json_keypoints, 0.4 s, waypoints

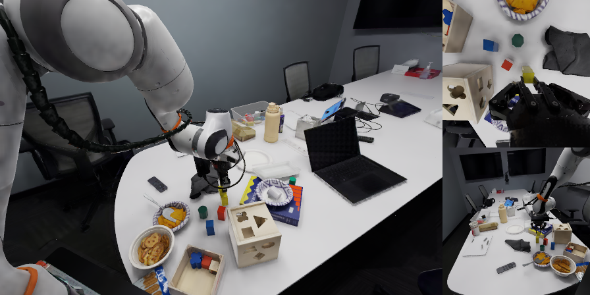R 547 -139 112, -1 1 -100, 81 59 0, 30. Camera 33 -380 683, 76 35 -55, 38 -92 -7
{"arm": {"points": [548.1, -140.0, 232.4, 527.4, -153.3, 112.3, 567.3, -123.9, 112.4]}}

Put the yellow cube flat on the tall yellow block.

{"arm": {"points": [563.4, -137.3, 218.6, 555.8, -143.3, 98.6, 571.8, -131.3, 98.6]}}
